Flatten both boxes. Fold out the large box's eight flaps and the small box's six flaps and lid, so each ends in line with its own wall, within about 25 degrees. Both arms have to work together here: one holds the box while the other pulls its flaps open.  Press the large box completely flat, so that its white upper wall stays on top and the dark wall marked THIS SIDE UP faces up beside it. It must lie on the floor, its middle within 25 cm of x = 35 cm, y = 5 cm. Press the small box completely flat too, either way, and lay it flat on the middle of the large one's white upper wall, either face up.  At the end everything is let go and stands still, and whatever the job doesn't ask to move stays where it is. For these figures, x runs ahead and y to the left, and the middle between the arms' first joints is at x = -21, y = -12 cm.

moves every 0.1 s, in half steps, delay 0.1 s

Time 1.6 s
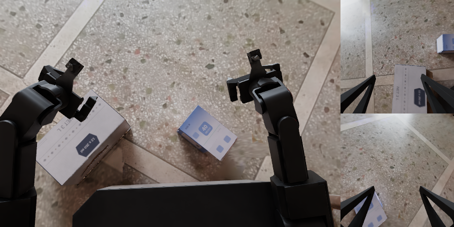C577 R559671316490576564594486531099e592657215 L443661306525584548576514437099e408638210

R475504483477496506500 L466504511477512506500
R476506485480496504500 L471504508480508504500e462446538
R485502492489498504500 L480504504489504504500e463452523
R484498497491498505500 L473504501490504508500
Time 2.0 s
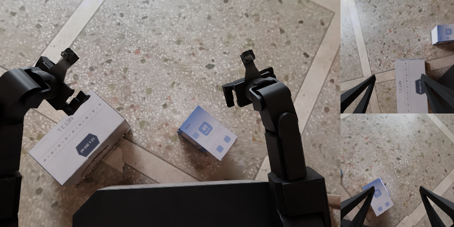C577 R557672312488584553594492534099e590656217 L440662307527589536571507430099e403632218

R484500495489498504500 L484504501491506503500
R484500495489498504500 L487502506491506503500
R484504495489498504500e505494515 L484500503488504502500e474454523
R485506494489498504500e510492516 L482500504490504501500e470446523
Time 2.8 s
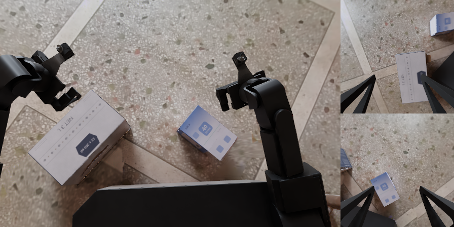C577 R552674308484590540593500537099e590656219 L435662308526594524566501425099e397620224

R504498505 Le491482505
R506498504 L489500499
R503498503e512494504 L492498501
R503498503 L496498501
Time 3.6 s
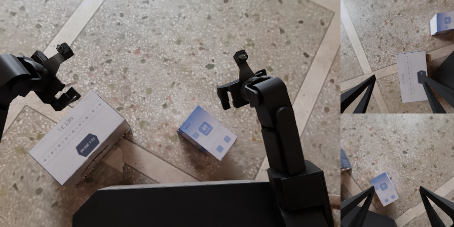C577 R553674309485590540593500537099e591655220 L435662308526594523566501425099e396618225

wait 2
R490502491501486497500 L487512492500516500500
R485506482500470494500 L473522484500530500500
R490508478498464488500 L453530480497530503500
R496506480500466487500e554474518 L449532481497530503500e489470510
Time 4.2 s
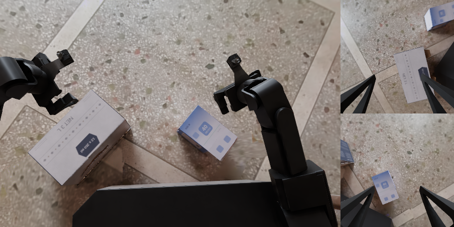C577 R550675306481591537587498550099e594654221 L434664306530593520553501415099e395616225

R490502482501466489500e554470522 L456532483497530503500e494476515
R496506480499464485500 L453532480497530505500
R490504482501466489500 L458530480498530501500
R485506482499466490500 L465528482497530499500
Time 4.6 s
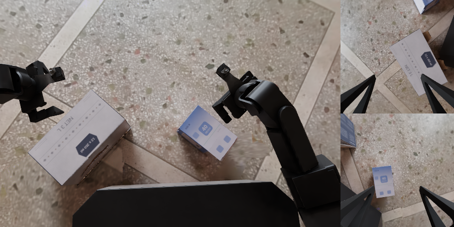C577 R546676301479593530568492573099e604648225 L423672299531595509525501403099e393611228

R489508480499466490500e541464533 L474522492499530496500
R492508482498466488500e544458538 L499522496501532489500e500466532
R500508481499464484500 L500518494501536491500
R489508480499464490500 L468524475498540507500
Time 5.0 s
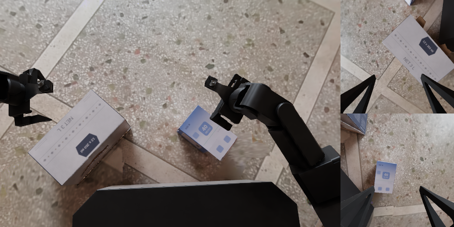C577 R543677298478594524549489586099e609643231 L419676299538592503507501400099e394608232

R486510477499464490500 L451524468497538511500
R492510482498466488500e523460539 L462530468496538508500
R492508484499466490500e523454545 L471532472497538503500
R499506485502464487500 L470530472497536503500
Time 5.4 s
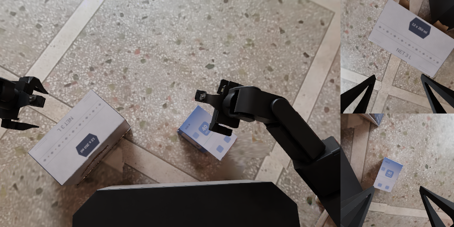C577 R539679293478596517524488596099e611638237 L411681294535594494479502402099e392595237

R490510478499466490500 L461530471497536505500
R485512475497466491500 L455530473497534503500
R485508480497466491500e498464545 L458528474497532503500
R484506482499466490500e498458549 L458530476497532505500
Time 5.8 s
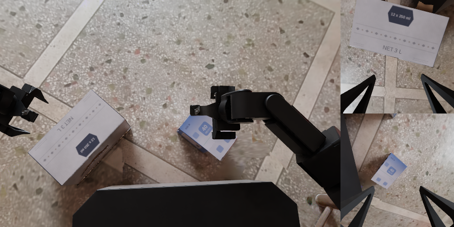C577 R536681288481598510495489599099e611632244 L404687289531594484451501413099e393593240

R490506484502462487500 L463528477499534503500
R492512477498466488500 L461528477499534503500
R482516472499466490500 L475520483497518503500
R472514473499464492500e475478538 L490512489
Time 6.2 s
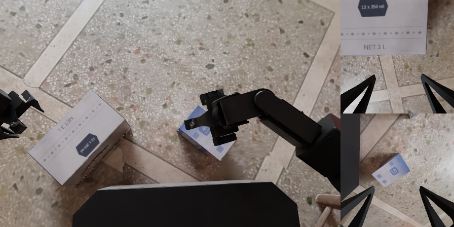C577 R535682284487599506471490595099e610626251 L398691286527594478434502425099e394593241

R464514474499464492500e466478543 L503506497
R473516477501462489500 L506506498
R475524475499464490500 L506506498
R474528473499464490500 L505506496
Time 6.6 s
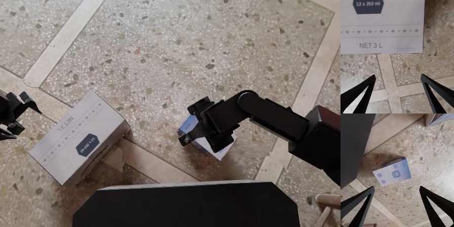C577 R531685279492600502447494585099e604623257 L396691286526594478434501425099e394593241

R474528479499464492500 L505506496
R475526483499464492500 L506506498
R480530485500474494500e461494522 L504502501
R478534486499482496500e466494518 L505502503
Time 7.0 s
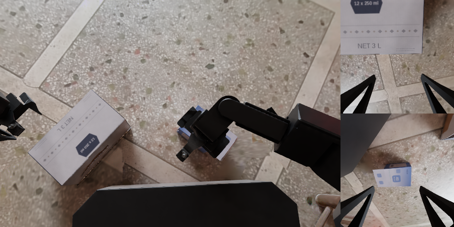C577 R526692274498600500426499568099e596624261 L396691285526594477434500425099e394594241

R487548487501490496500 L505502503
R482558485 L505502503
R485548475
R487546468
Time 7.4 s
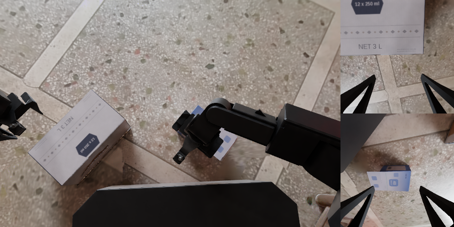C577 R525699274500600501424499565099e592625262 L397692285526594477433500425099e394594241

R487540481e481510500
R485538480e479508501
R490532484
R490524489
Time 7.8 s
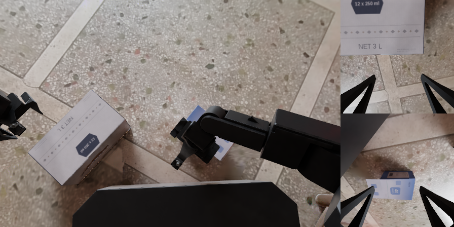C577 R524706271500600500424500565099e590627261 L397692285526594477433500425099e394594241

R489520487
R489522480
R489522479
R489524479
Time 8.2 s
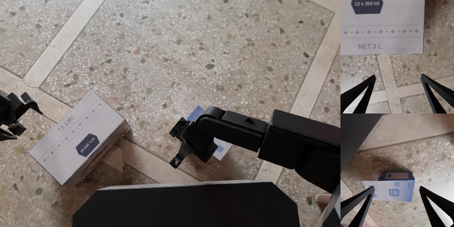C577 R523709272500600501424499565099e588627261 L397692285526594477433500425099e394594241

R490522482
R490516482
R490510484
R490508484
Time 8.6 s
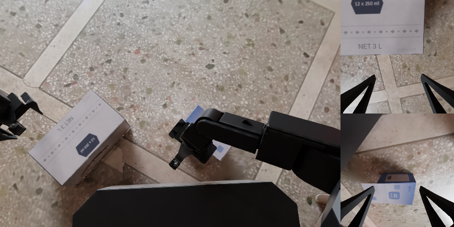C577 R523711271500600501424500565099e587628261 L397692285526594477433500425099e394594241

R492508484
R490508484
R490508484
R492504488
R498502494
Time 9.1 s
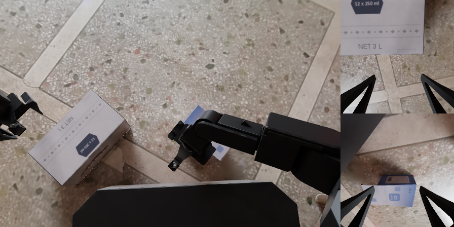C577 R522712270500600500424500564099e586629261 L397692285526594477433500425099e394594241

hold
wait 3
R501530497
R501560497
R506578492
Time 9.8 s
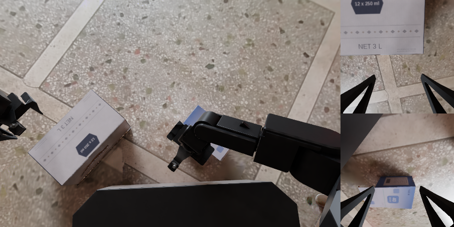C577 R522717270498600501423498564099e585630260 L397692285526594477433500425099e394594241

R504548492
R513538508499500496500
R516544524
R523534537503512495500
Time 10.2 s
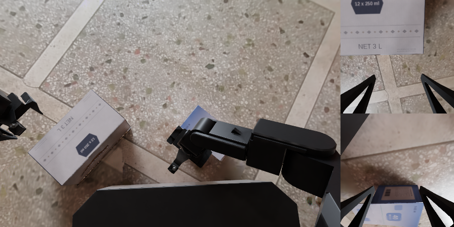C577 R522726269498600499423499563099e581632259 L397692285526594477433500425099e394594241

R520510546503526495500
R511498547500536500500
R507496546501540502500
R508500537500542500500
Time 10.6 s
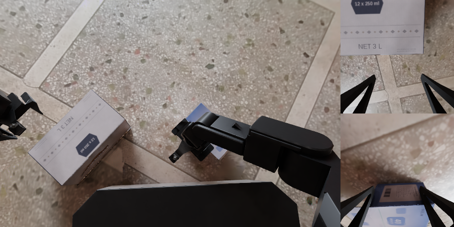C577 R526729276500600500434500575099e580633259 L397692285526594477433500425099e394594241

R511502532500542500500
R513502532498542501500
R517502532498542501500
R522502535500542500500
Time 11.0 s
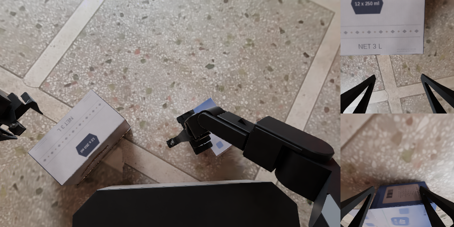C577 R528729283500600500458500591099e581635257 L397692285526594477433500425099e394594241

R523502530498540501500
R528502527498542501500
R532502527497542499500e515516480
R535502522498540501500
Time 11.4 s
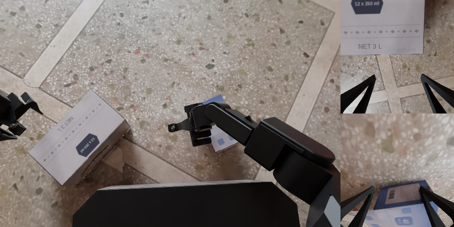C577 R532729290500600501488499599099e583637254 L397692285526594477433500425099e394594241

R539504523498544501500
R525462511498526501500
R523422507499510498500
R528408508504504505500
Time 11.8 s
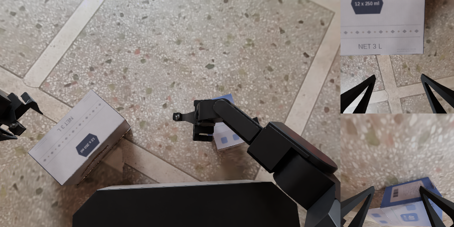C577 R537726291503600498508501600099e587639251 L397692285526594477433500425099e394594241

R528412509505504509500
R549436501505518509487
R566454495508530510487
R551474489504520507494
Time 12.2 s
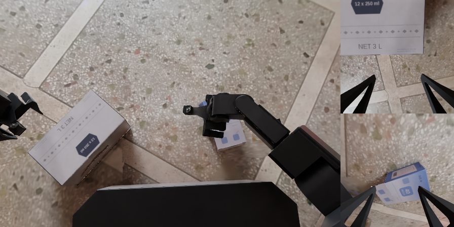C577 R544711291498600501517500599089e600638245 L397692285526594477433500425099e394594241

R551478489504520507490
R554470497505532509489
R567466492506536511482
R585472488504536507489
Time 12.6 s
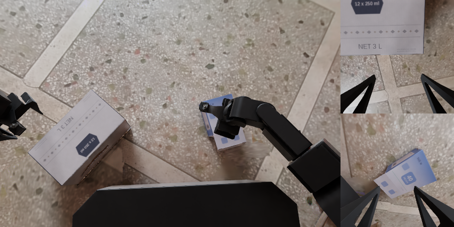C577 R554708289493600504536499593072e611639235 L397692285526594477433500425099e394594241

R575472492504532507483
R555472494505526509489
R543476496504522507495
R527484499503512503500
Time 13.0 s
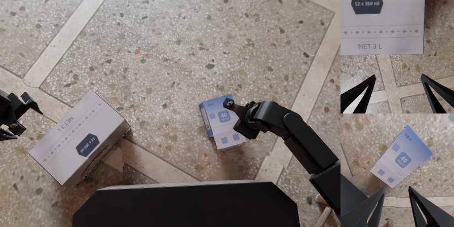C577 R568704286490599508557500582051e621637225 L397692285526594477433500425099e394594241

R523486501503510503489e525484492
R522484503504512505489e525482492
R533484497502508499494
R523490494501508502500
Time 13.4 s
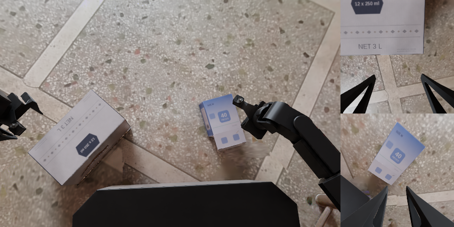C577 R571702287489599510563499578040e624636222 L397692285526594477433500425099e394594241

R515490495501508504500
R519488500503508503500
R525486504503508501500
R524486502501508502500
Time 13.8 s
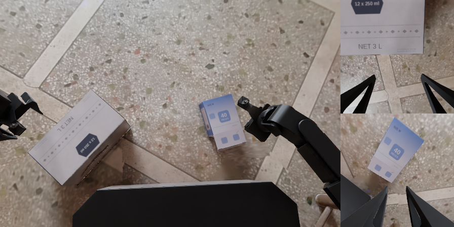C577 R574702285488599511566500575040e626635220 L397692285526594477433500425099e394594241

R515488501501506502500
R511490501
R505492503
R506492504
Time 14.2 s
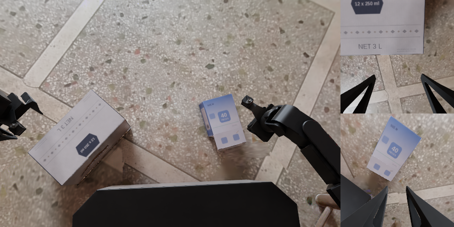C577 R575701285487599511568501573040e627635218 L397692285526594477433500425099e394594241

R508492504
R508492504
R508494504
R503496503
hold
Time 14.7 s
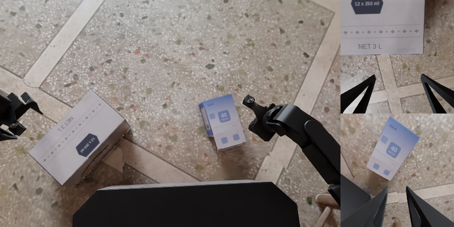C577 R576701285487599511569500573040e628634218 L397692285526594477433500425099e394594241

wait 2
R497500499e500500500
R494506489496500506500e502498499
R485516475487500513500e503498501
R488530464482500515500e503498501
R484538453477502518500e503498501
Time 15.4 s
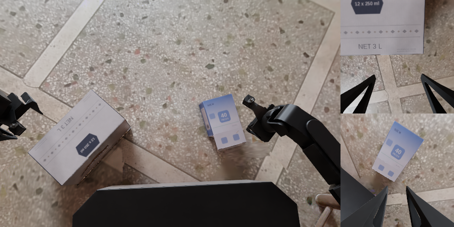C577 R572701282477597506568512572040e628634218 L397692285526594477433500425099e394594241

R485544444470506523500e503496501
R486542439468506525500e503496503
R488540439467510526500e503496503
R490534440465514529500e505496503
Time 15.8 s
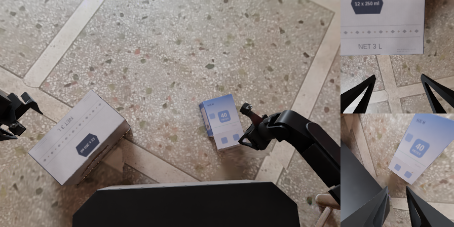C577 R566705273458590490565538565040e628633219 L397692285526594477433500425099e394594241

R495530447466518530500e504496501
R501528453465524529500e504496501
R508526461468526525500e504494501
R513522468470528525500e504494501
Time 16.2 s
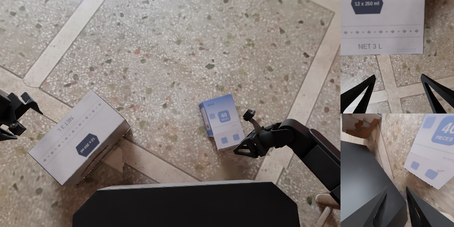C577 R561706265433571479558568544040e629632219 L397692285526594477433500425099e394594241

R521520480472532524500e504496501
R528522489477532520500e504496501
R534522495480534515500e504496499
R540520499481532513500e504496499
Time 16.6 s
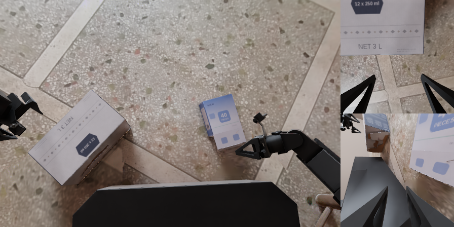C577 R562706264415551486548585519040e630631220 L397692285526594477433500425099e394594241

R540518501485528511500e502498499
R539522504487526506500e502500499
R535522503491522503500e502500499
R529518499492516503500e502500499
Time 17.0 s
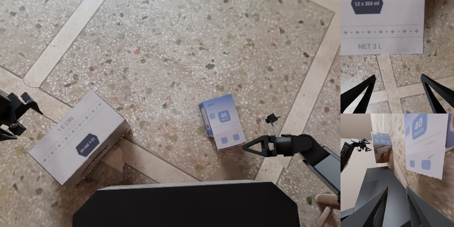C577 R568706267409541501541591502040e630631220 L397692285526594477433500425099e394594241

R523518492494510500500e501500497
R514516491497504497500e501500497
R509512490
R507512489
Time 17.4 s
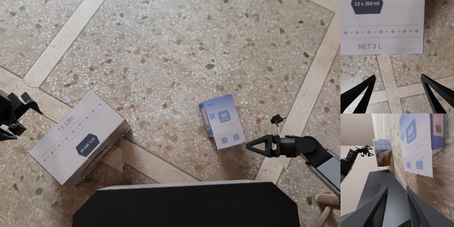C577 R570707268408539506539592498040e631630220 L397692285526594477433500425099e394594241

R507512489
R504512488
R504512488
R505510490
R505506496
R504502499
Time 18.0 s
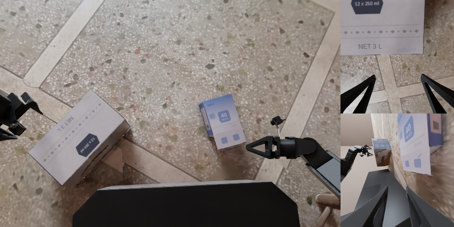C577 R571708267409540506540592497040e631630220 L397692285526594477433500425099e394594241

hold
hold
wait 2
R511512526497504486491
R525524551497508472491
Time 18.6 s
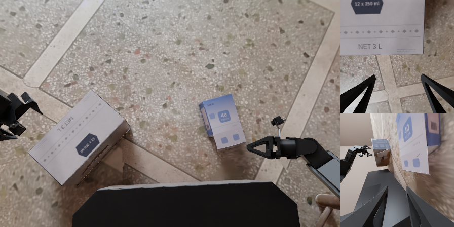C577 R572710267410542506542591496038e631630220 L397692285526594477433500425099e394594241

R520506552502504480495
R520496567504504482490
R527514567499508473490
R518508555502506480495e494496521
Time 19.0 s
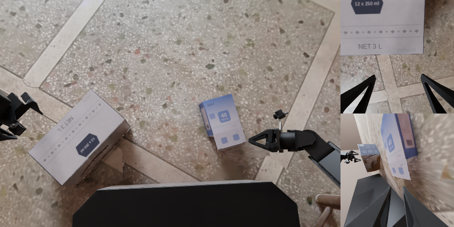C577 R577715275419559508558581491023e631628224 L397692285526594477433500425099e394594241

R513510559504506480491
R517522568499510473491
R500510563501506483495
R474518559505502496500
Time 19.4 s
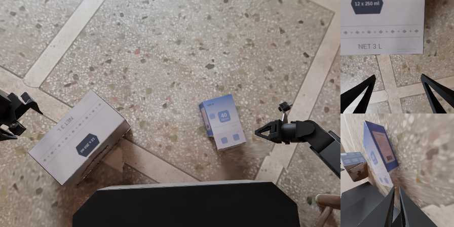C577 R585720283433573511572568486011e629628228 L397692285526594477433500425099e394594241

R468548544
R472558537
R463540529499502498489
R466526524501504496489
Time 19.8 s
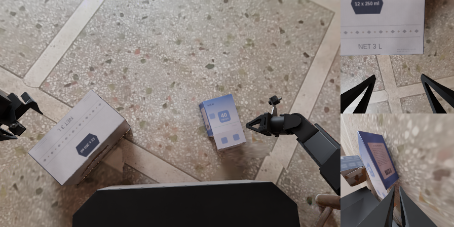C577 R579728290433573511572568487006e619633236 L397692285526594477433500425099e394594241

R453510505
R447500492
R430488479504494505500
R427492465502494506500
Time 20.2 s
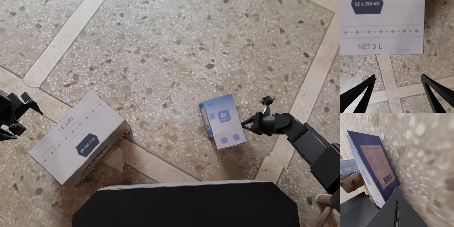C577 R573731291436576514574566485000e616635236 L397692285526594477433500425099e394594241

R446496463
R447494467
R461490484501496504500
R475490494501496504500
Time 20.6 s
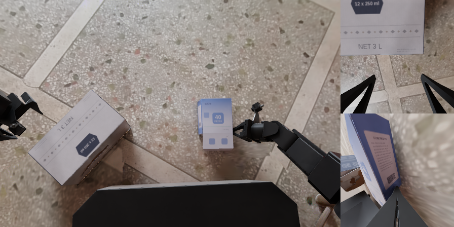C577 R564731284435575513574566485000e617636233 L397692285526594477433500425099e394594241

R512472498502498506514
R535450492501496510507
R532444481504496520514
R509446476508494529508
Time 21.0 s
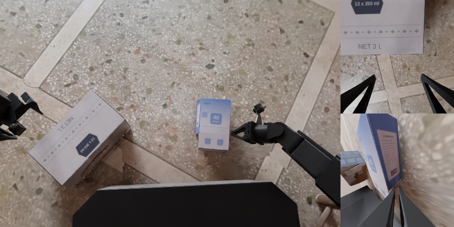C577 R568724281430570512570571489010e622634229 L397692285526594477433500425099e394594241

R483452468506492536518
R477454470504492537514
R489456474504494532520
R492456477506494532514
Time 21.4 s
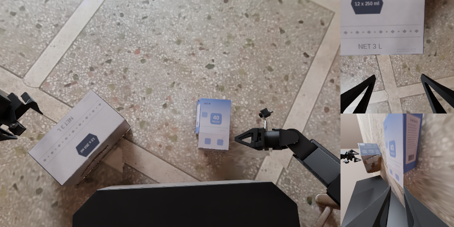C577 R563713274413549507549587497033e626633225 L397692285526594477433500425099e394594241

R504478488501498516507
R511502501
R504498507
R503496508
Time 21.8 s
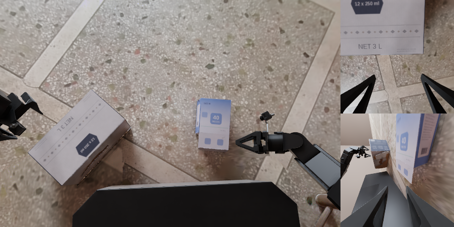C577 R563711271410542506542591498039e626634223 L397692285526594477433500425099e394594241

R503496508
R503496508
R503496508
R502498506
hold
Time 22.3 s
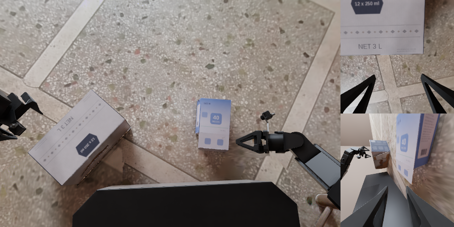C577 R564711272409542506542591498039e625635223 L397692285526594477433500425099e394594241

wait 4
R501524504501504502500
R505548509499506503500
R489566510494508502500
R467556513497506503500
R472530518
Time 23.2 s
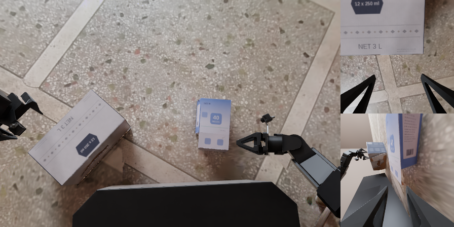C577 R564720272409541509540591495039e619639225 L397692285526594477433500425099e394594241

R479518518
R473510513e475516500
R470510510e476516498
R461500509502502506500
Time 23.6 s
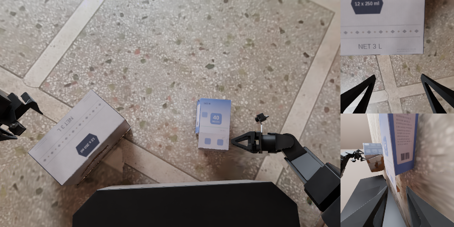C577 R563723275410542510542591495039e613642227 L397692285526594477433500425099e394594241

R465508497
R475510494
R473510496
R467508496
